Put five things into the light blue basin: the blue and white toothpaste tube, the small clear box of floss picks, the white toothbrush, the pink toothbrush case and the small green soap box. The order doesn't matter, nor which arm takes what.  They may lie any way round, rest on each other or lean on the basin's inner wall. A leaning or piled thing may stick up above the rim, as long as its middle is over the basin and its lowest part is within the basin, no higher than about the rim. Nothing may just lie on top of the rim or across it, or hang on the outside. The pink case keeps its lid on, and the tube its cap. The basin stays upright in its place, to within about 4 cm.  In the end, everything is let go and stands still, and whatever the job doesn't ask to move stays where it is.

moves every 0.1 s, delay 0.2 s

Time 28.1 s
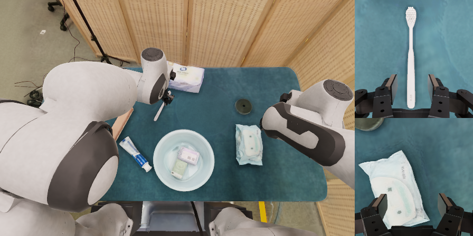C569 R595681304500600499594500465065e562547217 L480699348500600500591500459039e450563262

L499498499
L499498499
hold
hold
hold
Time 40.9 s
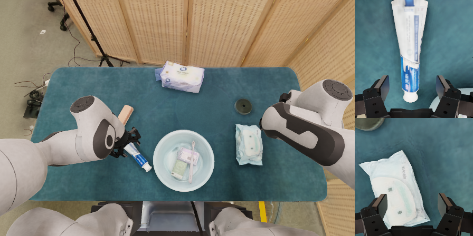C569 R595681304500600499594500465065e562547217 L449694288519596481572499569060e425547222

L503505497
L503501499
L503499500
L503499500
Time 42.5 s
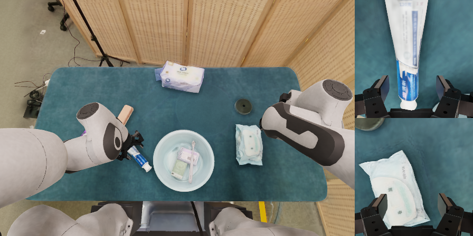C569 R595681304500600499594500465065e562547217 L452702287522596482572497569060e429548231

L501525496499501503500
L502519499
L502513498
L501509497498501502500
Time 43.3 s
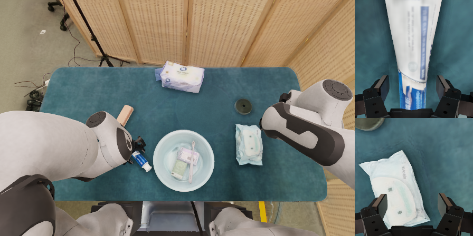C569 R595681304500600499594500465065e562547217 L452712284520596481572499569060e438551242

L502503498498501501460
L502503498498501501460
L502503499499500501460
L501503499499500501460
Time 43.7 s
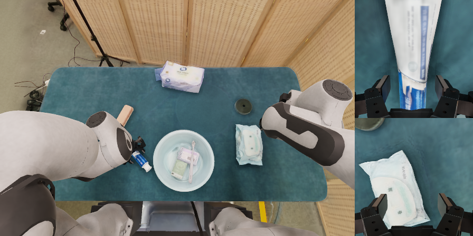C569 R595681304500600499594500465065e562547217 L452712284519596481573499569053e438551242

L500502500499499500460
L499501500499499500465
L499493500499499500465
L499485500499499500465
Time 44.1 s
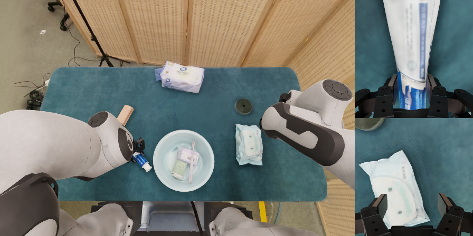C569 R595681304500600499594500465065e562547217 L453712284519596481573499568035e439551243

L499467500
L500450499
L501434498501497497490
L501424496502497496490
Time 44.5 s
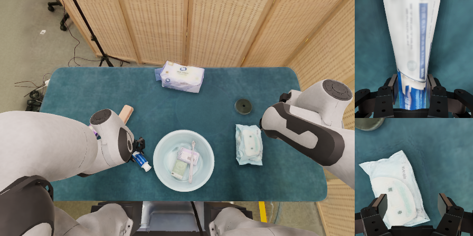C569 R595681304500600499594500465065e562547217 L453710285515596479574503567035e436550239

L500432492502497496490
L500443490502497496490
L500464488502498497490
L500480488
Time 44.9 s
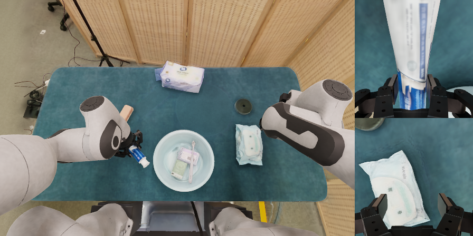C569 R595681304500600499594500465065e562547217 L453693287516596478574503567035e425547222

L499491488
L498495490
L498496491
L499495494
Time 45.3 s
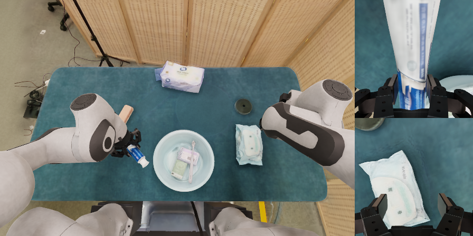C569 R595681304500600499594500465065e562547217 L453687286518596480573500568035e421547212

L500495496
L500496498
L500498499
hold
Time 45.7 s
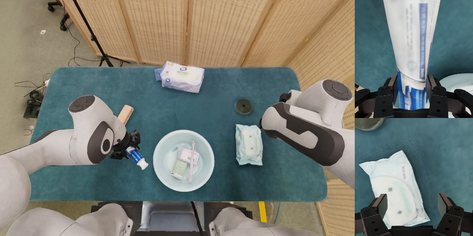C569 R595681304500600499594500465065e562547217 L453686284519596480573500568035e420547210

hold
hold
hold
hold
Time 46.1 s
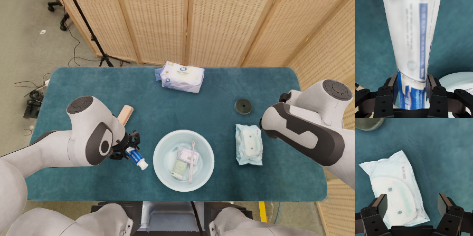C569 R595681304500600499594500465065e562547217 L453685284519596480573500569035e419547208

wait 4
L511501499500504500490
L523501498500508500490
L546502494500517500490
L565502491500524499490
L581503490499529499490
L587504489499532498490
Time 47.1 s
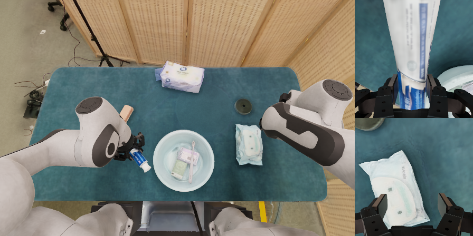C569 R595681304500600499594500465065e562547217 L459685281516596479579501561035e421547210

L588506490499532498490
L586508491498530498490
L578514493498529498490
L572519496498529497490
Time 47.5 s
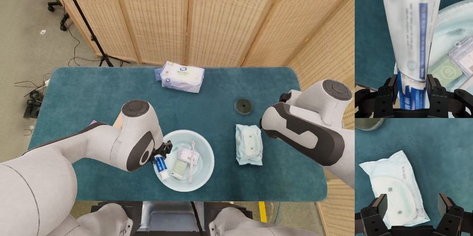C569 R595681304500600499594500465065e562547217 L482685276507597476594501535035e428547218

L553531500498521496490
L537541505499512496490
L521544507500506496490
L511542507500503497490
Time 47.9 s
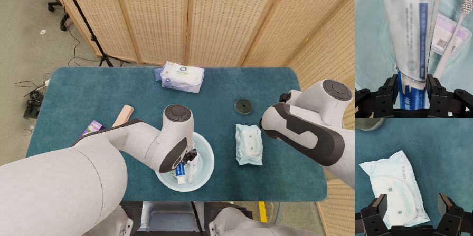C569 R595681304500600499594500465065e562547217 L501690273501597474600501510035e440548227

L508532505500502497490
L508523504500502497490
L508513503500501497490
L507507502
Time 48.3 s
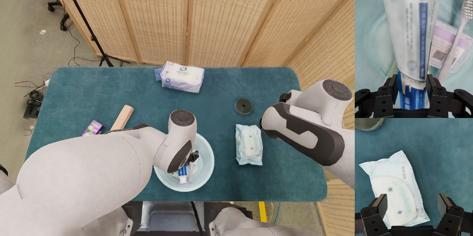C569 R595681304500600499594500465065e562547217 L503701274500596474600501507035e448551236

L506504501499501498516
L504503500499501498516
L505503500499501498516
L505503500499501498511
